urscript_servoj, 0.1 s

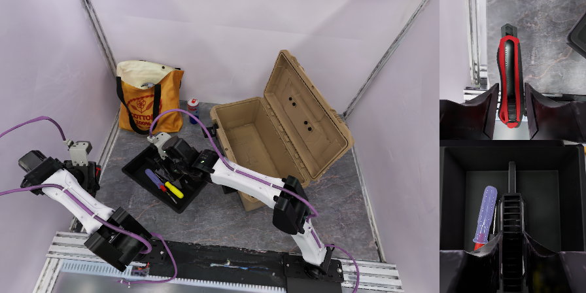R joints 65 126 116 -32 4 7, 245 225 178, 35 66 -66, 85 -52 -8, 25. L joints 60 65 64 -70 28 50, 155 462 197, 54 2 -84, 8 -100 2, 36. Camera -144 30 953, 55 3 -84, 9 -100 3
servoj([1.1369, 2.1940, 2.0211, -0.5592, 0.0688, 0.1270]) # right
rq_move(176) # right
servoj([1.0525, 1.1362, 1.1133, -1.2143, 0.4871, 0.8785]) # left
rq_move(142) # left

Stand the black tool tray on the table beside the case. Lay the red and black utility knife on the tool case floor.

servoj([1.1654, 2.2500, 1.9180, -0.2840, 0.1167, 0.0438]) # right
rq_move(255) # right
servoj([1.0615, 1.1438, 1.1240, -1.2011, 0.5110, 0.8899]) # left
rq_move(255) # left
